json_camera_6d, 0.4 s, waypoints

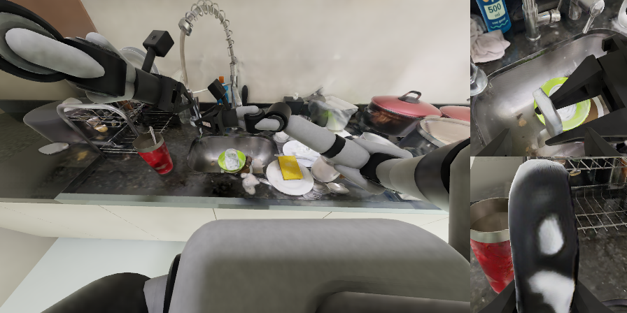R -118 -120 440, -96 0 28, 20 -71 68, 30. L -139 -152 361, 40 -12 91, 87 37 -33, 44. Base. Camera 461, 0 -69 -72
{"right": {"position": [-0.118, -0.120, 0.440], "rotation": [-0.194, -0.709, -0.678, 0.198, -0.705, 0.681], "gripper": 0.030}, "left": {"position": [-0.139, -0.152, 0.361], "rotation": [0.293, -0.921, -0.256, 0.868, 0.368, -0.334], "gripper": 0.044}, "base": [0.000, 0.000, 0.000]}

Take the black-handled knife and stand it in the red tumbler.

{"right": {"position": [-0.116, -0.120, 0.444], "rotation": [-0.199, -0.710, -0.676, 0.207, -0.704, 0.679], "gripper": 0.000}, "left": {"position": [-0.120, -0.158, 0.404], "rotation": [0.299, -0.920, -0.255, 0.864, 0.374, -0.337], "gripper": 0.000}, "base": [0.000, 0.000, 0.000]}
